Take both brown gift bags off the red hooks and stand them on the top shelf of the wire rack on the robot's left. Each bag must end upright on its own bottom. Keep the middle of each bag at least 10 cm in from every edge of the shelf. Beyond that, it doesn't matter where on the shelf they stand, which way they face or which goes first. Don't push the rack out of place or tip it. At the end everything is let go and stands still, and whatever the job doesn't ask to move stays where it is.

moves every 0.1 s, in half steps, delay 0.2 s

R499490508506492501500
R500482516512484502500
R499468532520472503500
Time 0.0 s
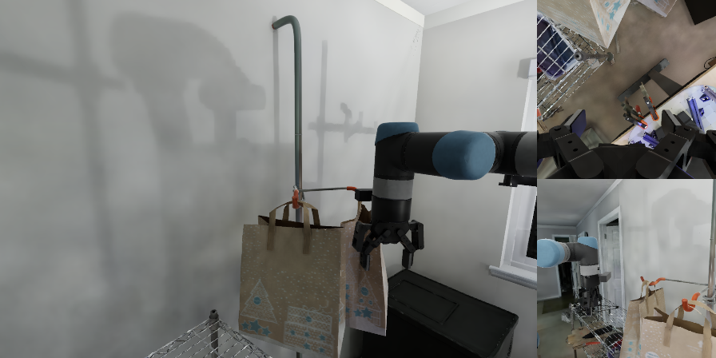C510 R564574379499600499600501508085

R498456542528462504500
R497442558537450508500
R496434568543440511500
R496430578546434515500
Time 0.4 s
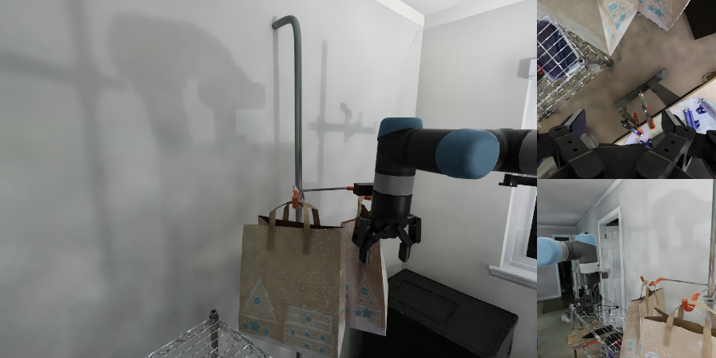C510 R564570383497600507598501520085

R495430584548430519500
R495434588547428523500
R494438590546428527500
R494442594546428531500
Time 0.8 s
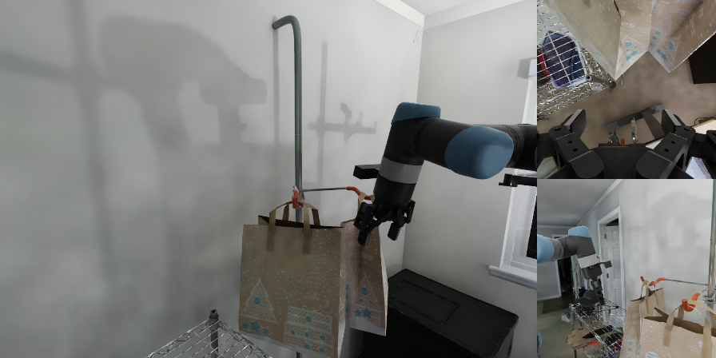C510 R563561393486596524588502547085

R493446596543428535500
R493450596541430537500
R493454596537430538500
R495462588531438537500
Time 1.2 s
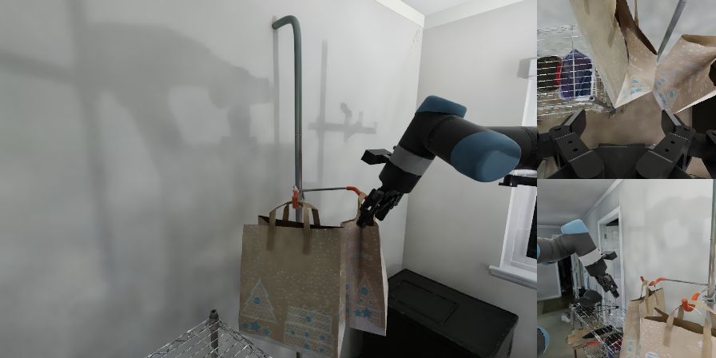C510 R562554405464587533570502571085

R494470580525444534500
R496476564520456529500
R498482552514466524500
R499488534510478516500
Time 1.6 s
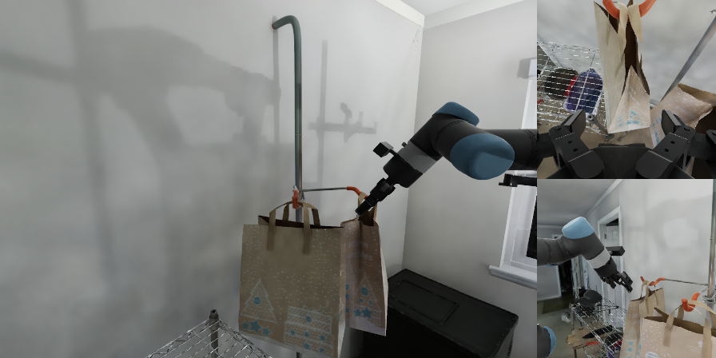C510 R561550415443576531549501587085

R501494520505486509500
R500498512501494504500
R501500506
hold
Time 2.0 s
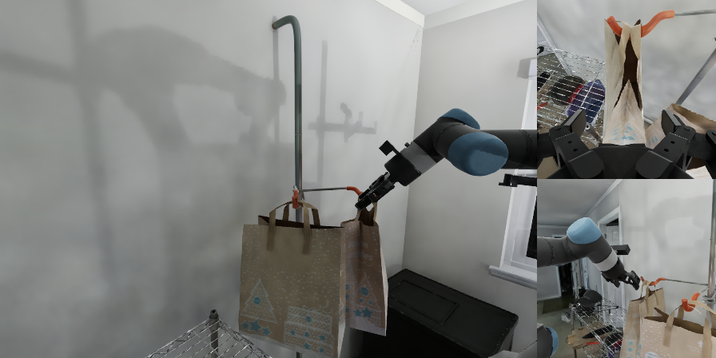C510 R561548419436571529541500591085

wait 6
R490516502
R481532507
R467558515
R456580522
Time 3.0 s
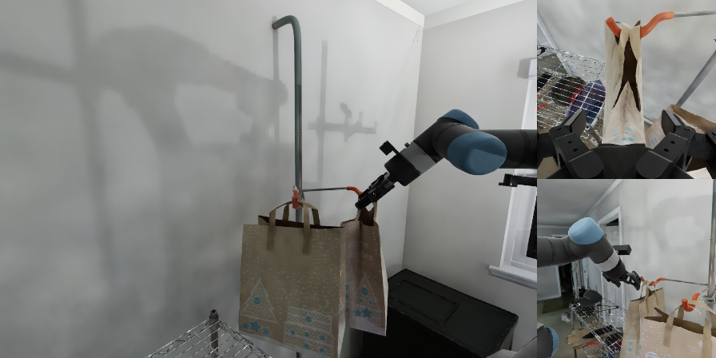C510 R560549420436571529541500591085

R445598526
R441608527
R441606525
R446600522
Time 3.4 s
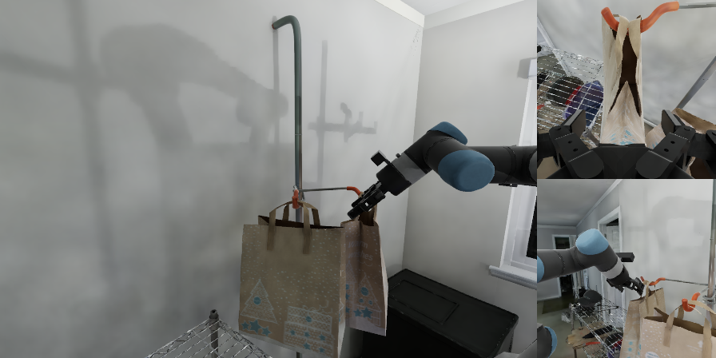C510 R555559423435571529541500591085

R455586517
R462576512
R466566509
R471558508
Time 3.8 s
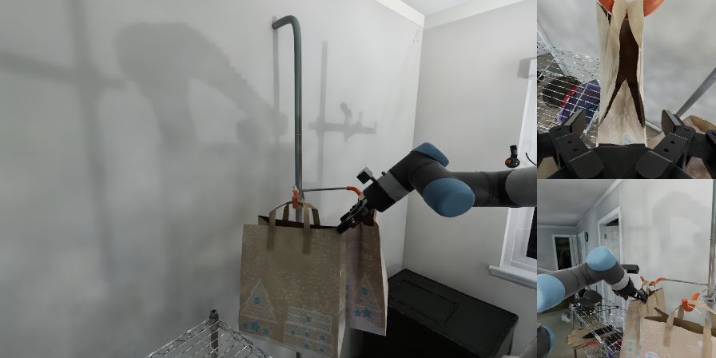C510 R549569426435571529541500591085

R479542505500500500460
R486530502500500500460
R492518499500500500460
R494512497
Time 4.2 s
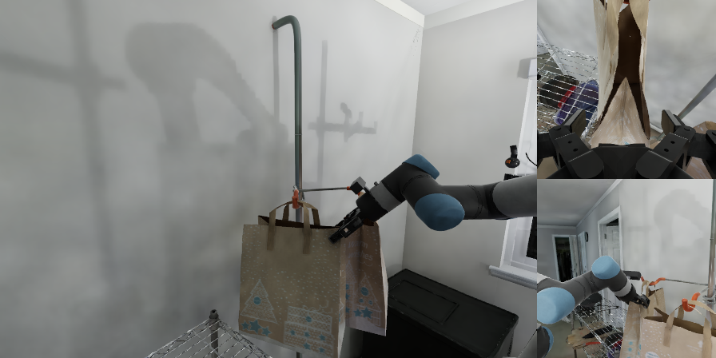C510 R546574427435571529541500591085

R496508497500500500460
R499506496500500500460
R499504496500500500460
R500504498498500500460
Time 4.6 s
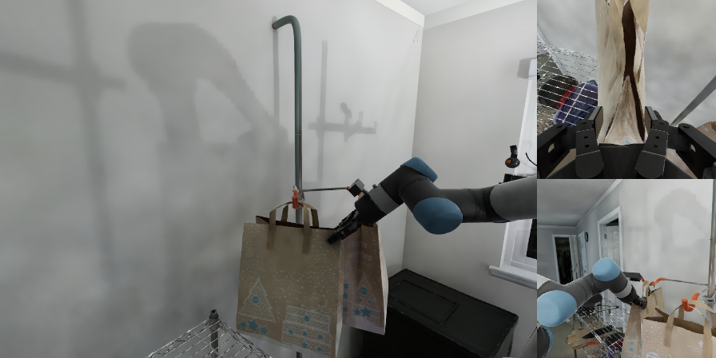C510 R546575427435571529541500591045

R500502498500500500461
R500500500500500500467
R500500500500500500467
R500498500500500500467
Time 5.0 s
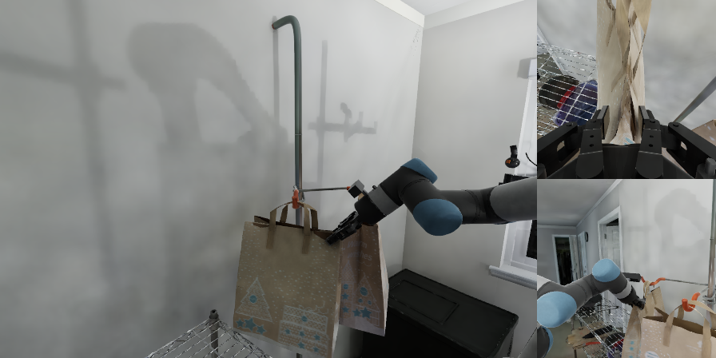C510 R546576427435571529541500591033

R500480500
R500462500
R499440496
R497422491
R491424466
R484430445
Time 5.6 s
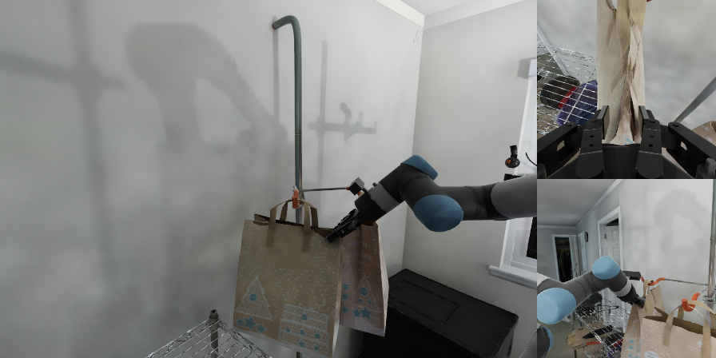C510 R546572426435571528541501591033

R475444413
R468456390
R459470370
R451480357
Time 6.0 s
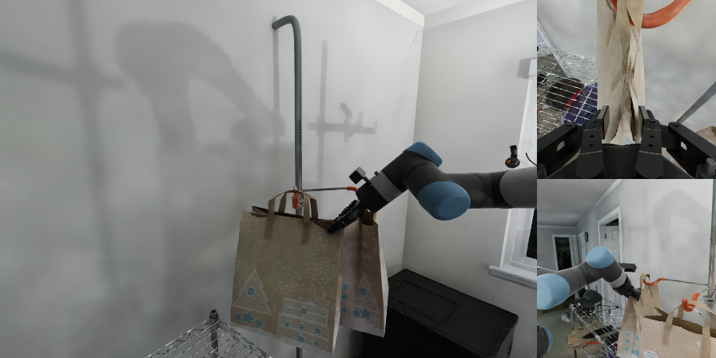C510 R544564419435571528541501591033

R423488353500508500490
R399492353500514500490
R372496359500522500490
R351496364500526500490
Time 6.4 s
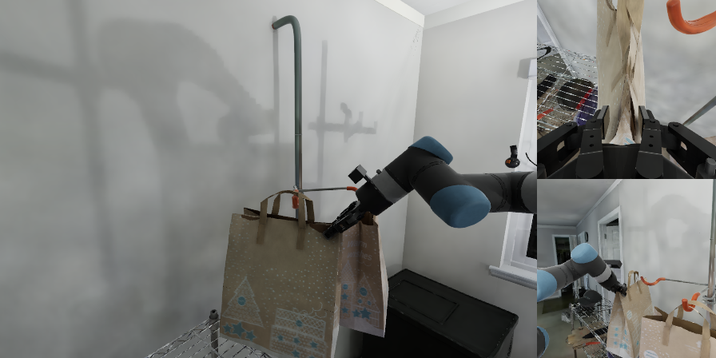C510 R536563402436571529542501591033

R336496370502530502490
R327498372502532502490
R323496374502532502490
R319494373502532502490
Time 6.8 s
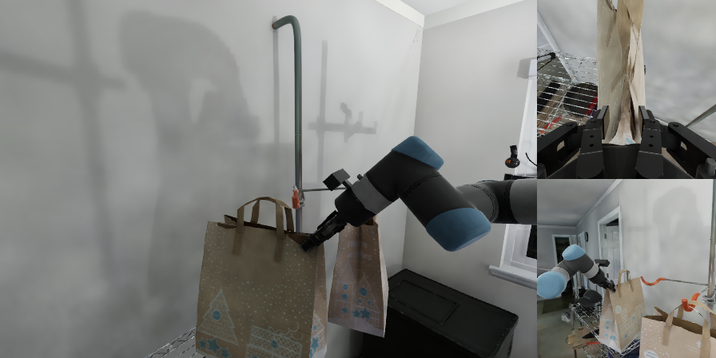C510 R516563384441572537553500585033

R319494373502532502490
R317494373502532502490
R317494373502534502490
R317494373502534502490
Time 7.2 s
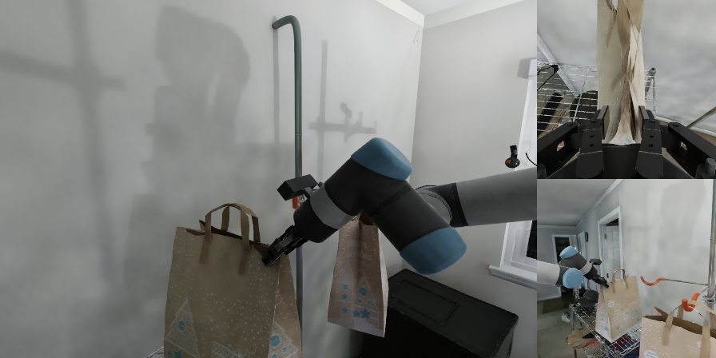C510 R495564369447572544564500577033

R321500373502532502490
R325506376502530502490
R340518380502524502490
R354528387502520502490
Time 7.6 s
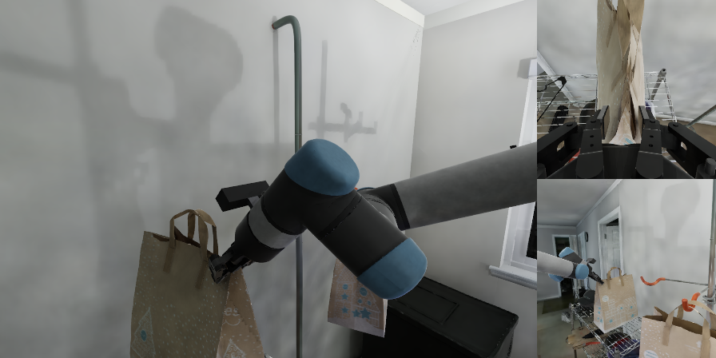C510 R476564356453572551573500568033

R374536398500514502490
R391542406500508500490
R414540424
R432536439
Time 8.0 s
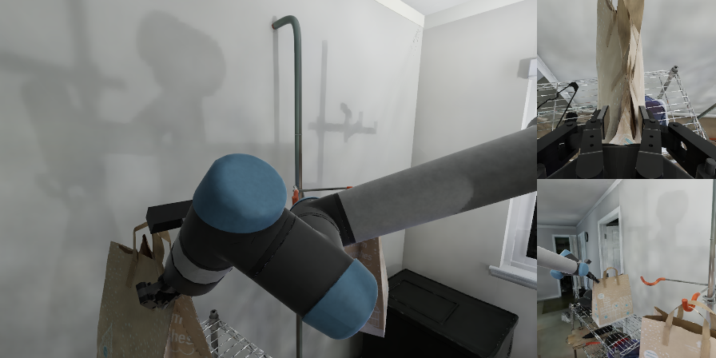C510 R459568343457572554578500562033

R454526459
R471516475
R482508487
R489502494
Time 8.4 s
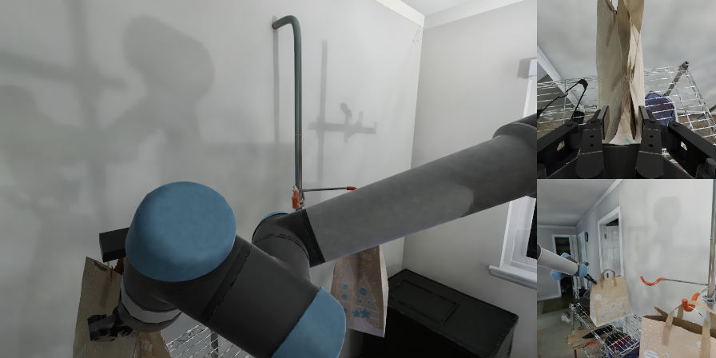C510 R452572336457572555579500562033

R492498499
R494498499
R496498499
hold
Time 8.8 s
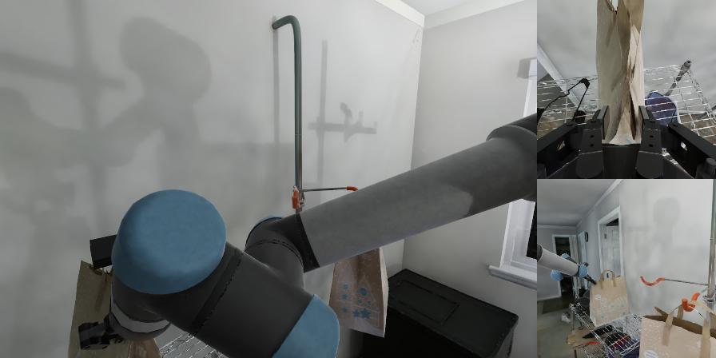C510 R451573335457572555579500562033

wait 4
R499508496
R495514491
R492520489
R492522487498502500490
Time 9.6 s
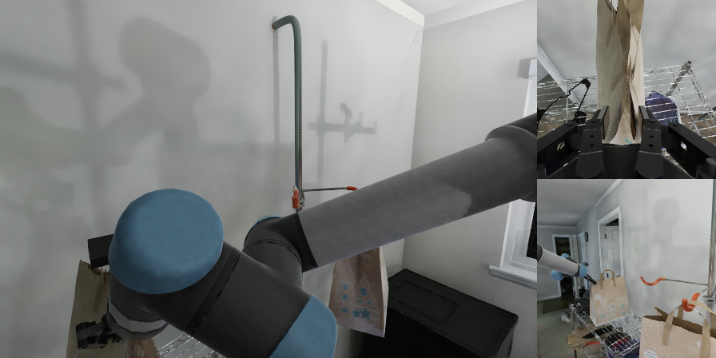C510 R450573335457572555579500562033

R494516489498502500540
R495510493498502500540
R497506495498500500540
R498504498500500500540
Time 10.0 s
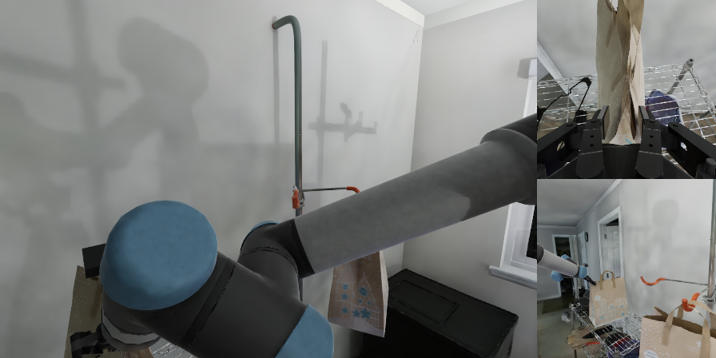C510 R449575334458572555579500561033

R498502498500500500540
R500502500500500500534
R500502500500500500521
R500500500500500500512
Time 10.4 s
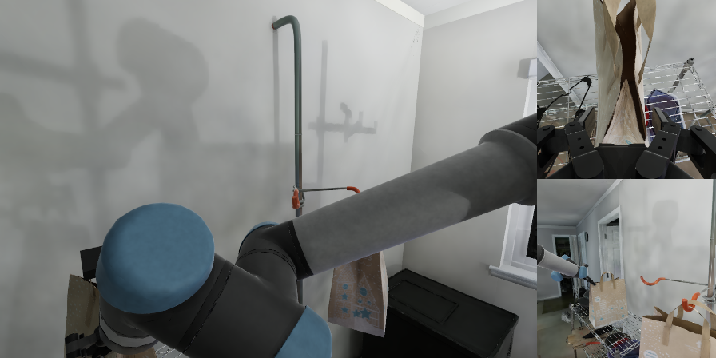C510 R449575333458572554579500561074

R500500500500500500510
hold
hold
hold
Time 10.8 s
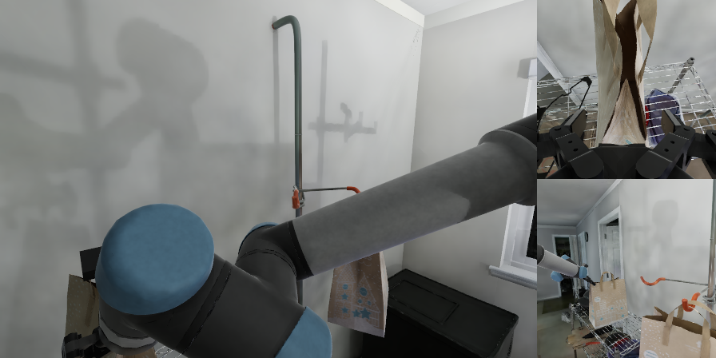C510 R449575333458572554579500561085

R507482491
R515466482
R525436467
R537408455
R554384454498496500500
R569366456498494500500
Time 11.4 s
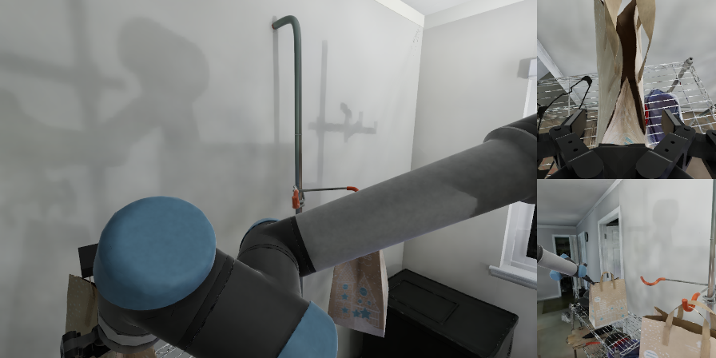C510 R451571331458573554579500561085

R599376503495482495500
R622392549493470493500
R641418598489460490500
R653440635488452488500
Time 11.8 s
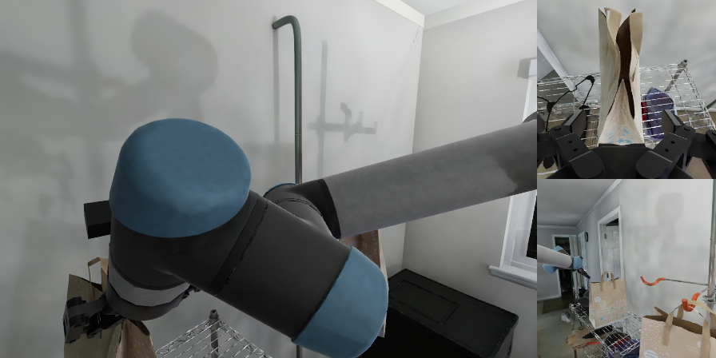C510 R460557328457574551576500565085

R660456656488448486500
R663464667488444486500
R664470671488444486500
R666472671490444484500
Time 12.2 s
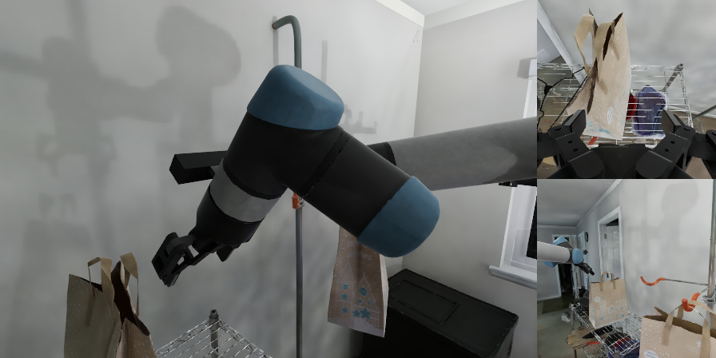C510 R480549348452580536560500580085

R666472671490444484500
R666472673490444484500
R666472673493444483500
R666472673493444483500
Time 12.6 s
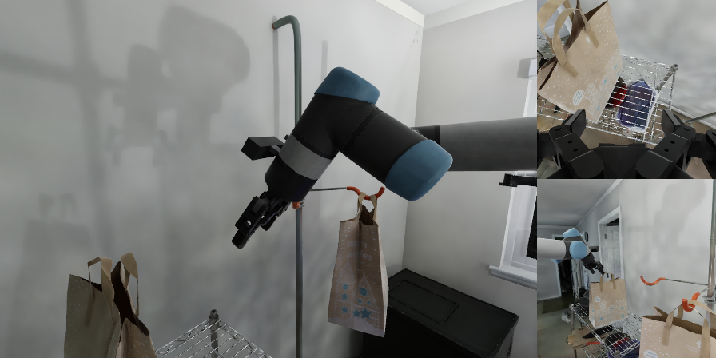C510 R499546369451585521539499592085

R666470673495444483500
R666468673495444483500
R665466675496444483500
R665468675498444484500
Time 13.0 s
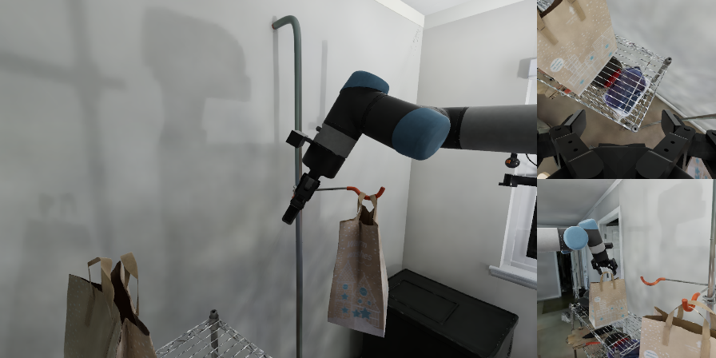C510 R517544388455589509519500598085

R665468677498444484500
R665470677501444482500
R667470677501444482500
R667470677503444482500
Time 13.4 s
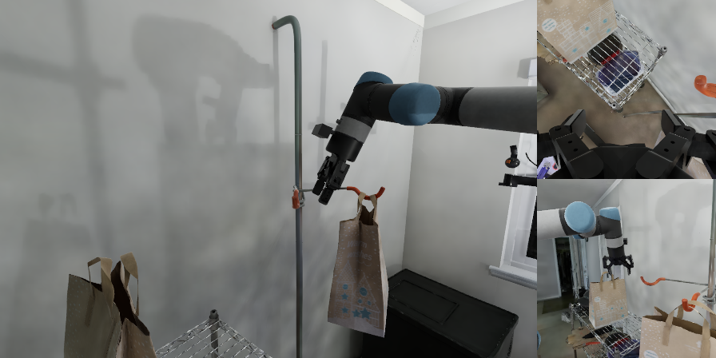C510 R536540410461592499495500600085

R667472677503444480500
R667472679505444481500
R667474679505444481500
R664478681507444481500
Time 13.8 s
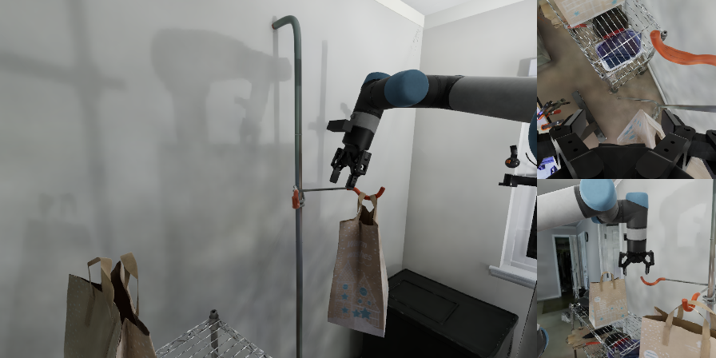C510 R558536434471595491469500595085

R659488680507442483500
R653498679509442483500
R641516677508442485500
R629528676510442485500
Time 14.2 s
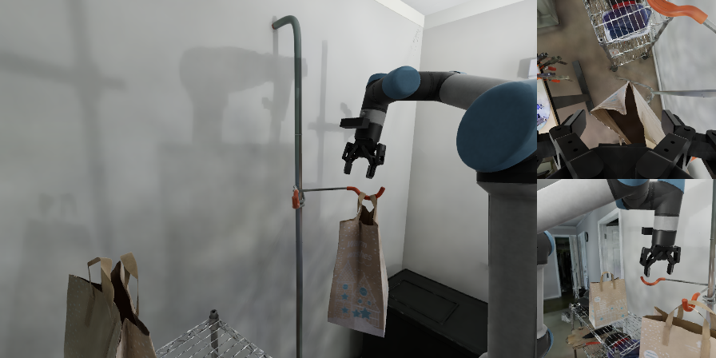C510 R574534453480597489450500587085

R615546671510444487500
R604558670510444489500
R591570662510446489500
R579578656509448491500
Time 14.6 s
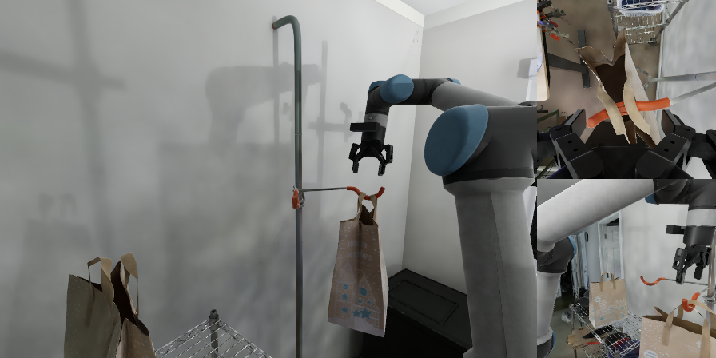C510 R590539477489599489429500570085

R568578640509454493500
R558576626507458493500
R543564600507466495500
R534552580505474497500
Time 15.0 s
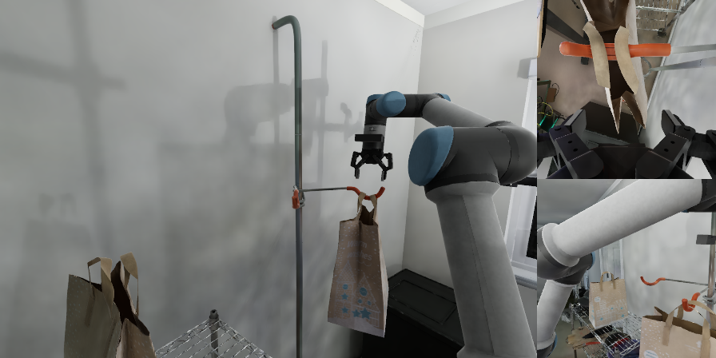C510 R598547493494599491417500556085

R524534552502484498500
R515520533502490498500
R511510518
R507506509
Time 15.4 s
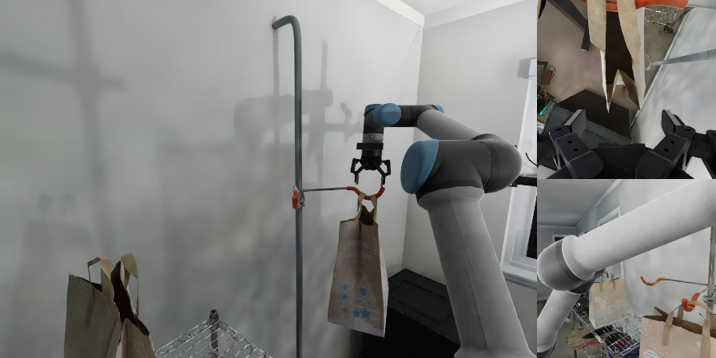C510 R601553502496600492412500547085

R505502505
R506502503
R504500501
hold
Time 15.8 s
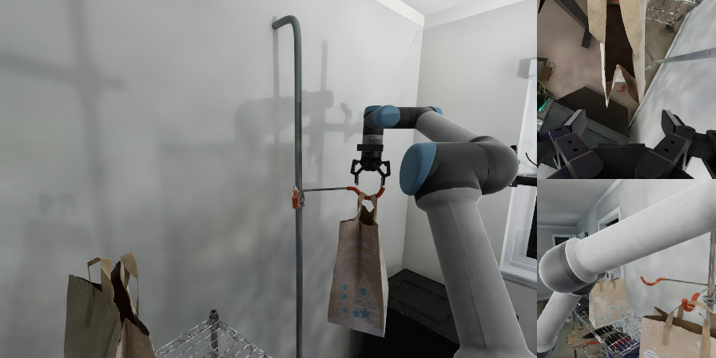C510 R602554503496600492411500546085

hold
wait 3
R499520496
R497540493
R496570489
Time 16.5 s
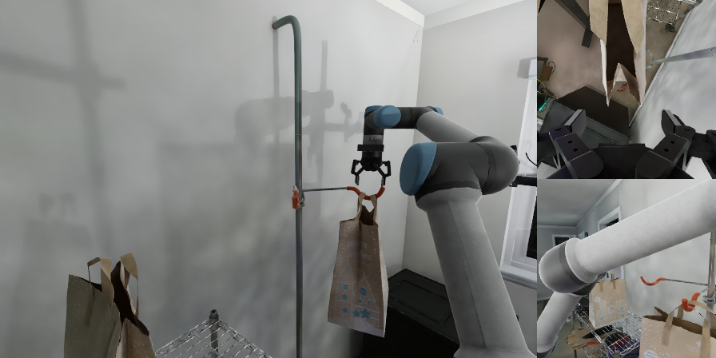C510 R602554503496600492411500546085

R492594485
R491608480500498500500
R491614480
R491604480
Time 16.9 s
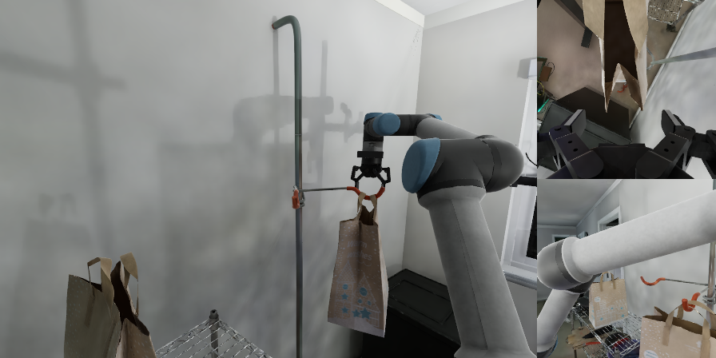C510 R602563502496600492411500546085

R490592484
R492576487
R492564489
R493542491500498500460
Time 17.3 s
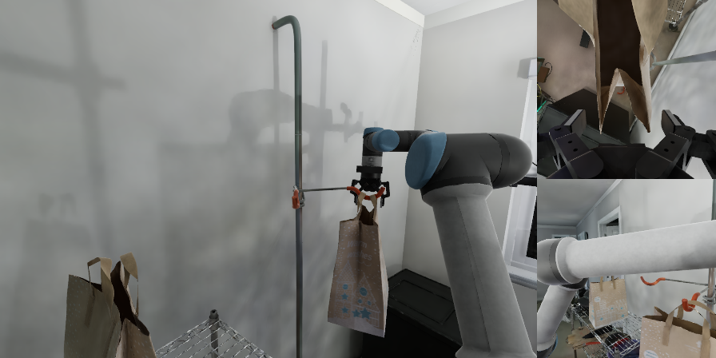C510 R602577500496600492411500546085

R495524493500498500460
R495510495502498500460
R495500495
R494496497502500500460
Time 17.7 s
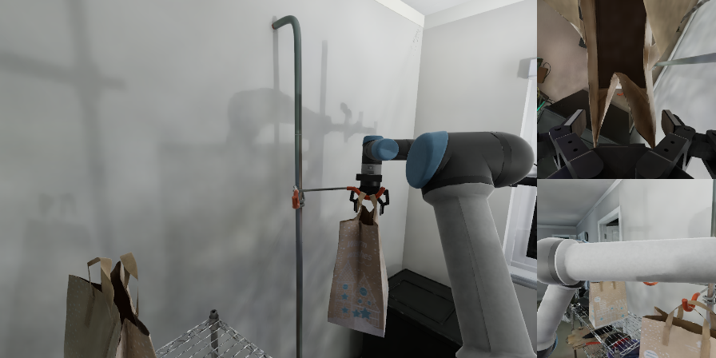C510 R601582500496600492411501545075

R494494497500500500460
R496494497500500500460
R496496497500500500460
R498496500500500500461
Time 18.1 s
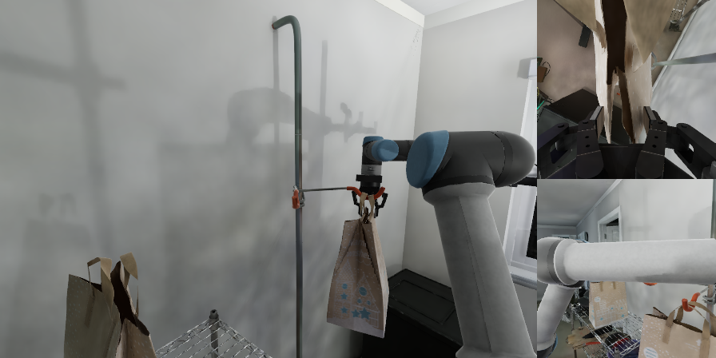C510 R601582499496600492411500545036

R498496500500500500467
R500498500500500500467
R500500500500500500467
R502480500
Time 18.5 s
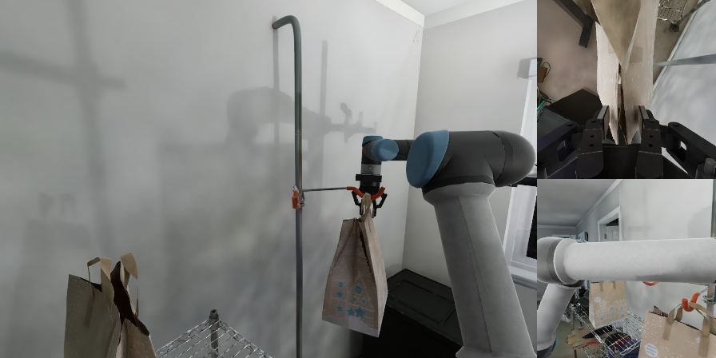C510 R601581499496600492411500545033

R502460502
R507438497
R513424494
R536428477
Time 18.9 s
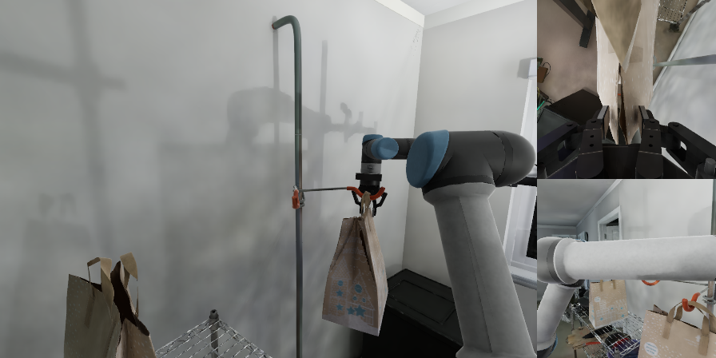C510 R601578499496600492411500545033

R558436462
R586454442
R608468428
R625478412500504500490
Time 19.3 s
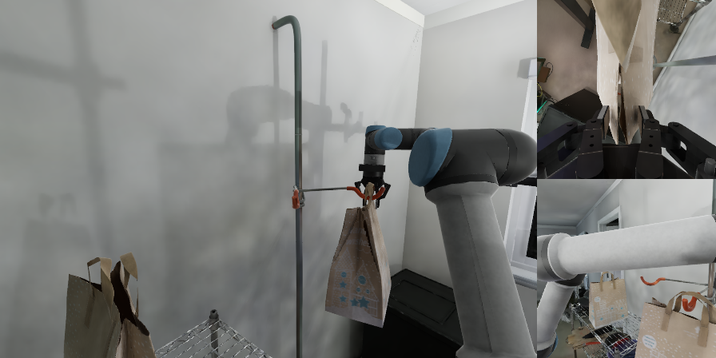C510 R605570496496600492411500545033

R637484400500508500490
R634478377500528500490
R629472358500548500490
R582470335500566500490
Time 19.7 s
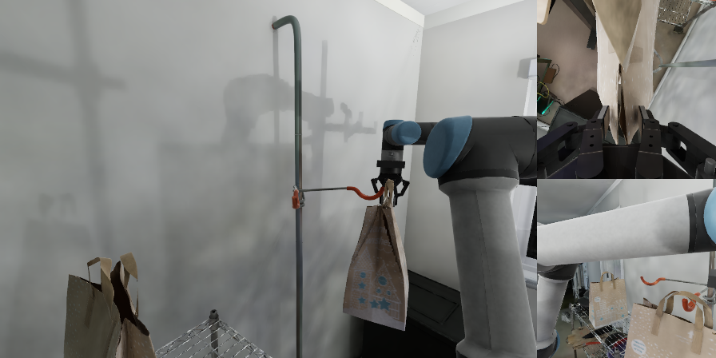C510 R621566483496600493413500549032

R536470317500580500490
R472478316500582500490
R423486316500580498490
R383494328500572498490
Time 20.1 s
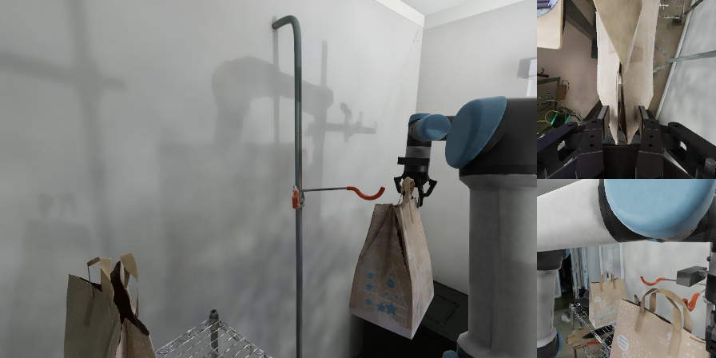C510 R627562463494600494431500573032

R357500336500566498490
R342506344500562498490
R333508349500560498490
R328508352500558498490
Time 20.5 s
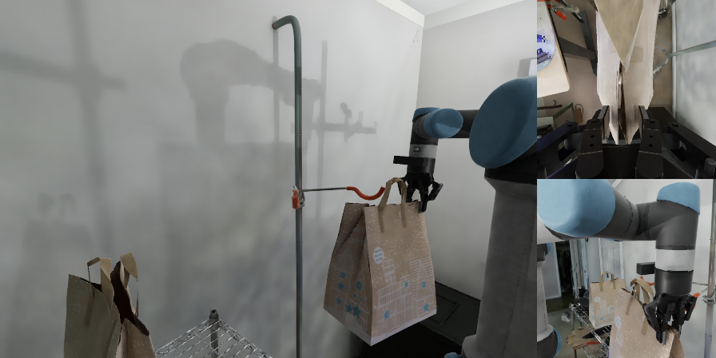C510 R614560445494600496452500588032

R326508352500556498490
R324508354500556498490
R324508352500556498490
R324508352500556498490
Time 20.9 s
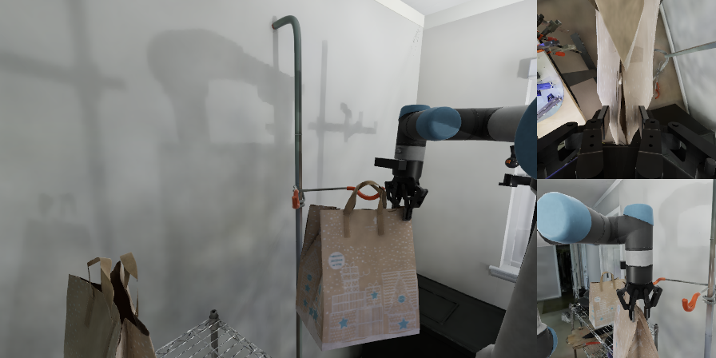C510 R590561425494600498478500597032

R326508352500556498490
R326508352500556498490
R326508354500556498490
R326508354500556498490
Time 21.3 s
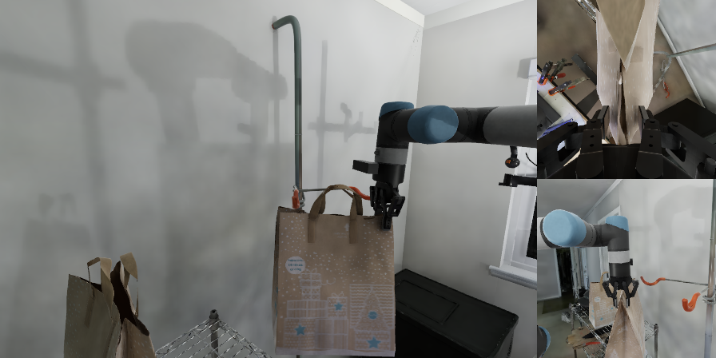C510 R571561409495600500498500600032

R326508354498556498490
R326508354498556498490
R326510354498556498490
R323510364498556498490
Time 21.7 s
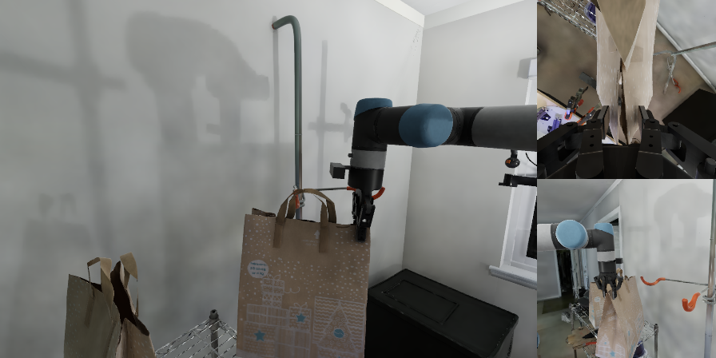C510 R547561390496600501524500597032

R317510371498558498490
R312514392500558498490
R305516409500560498490
R304522444500558498490
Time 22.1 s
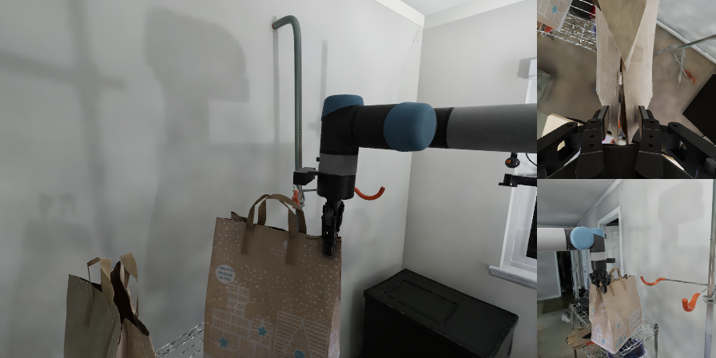C510 R528562376497600501544501590032

R304528472500556498490
R332548501500546498490
R359568521500536500490
R399574527500522500490
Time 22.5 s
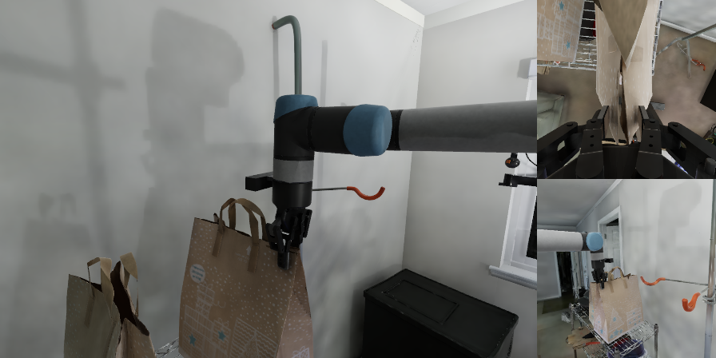C510 R505564369498600502564500577032

R431574528500514500490
R458556522500506500490
R476538514
R487526508
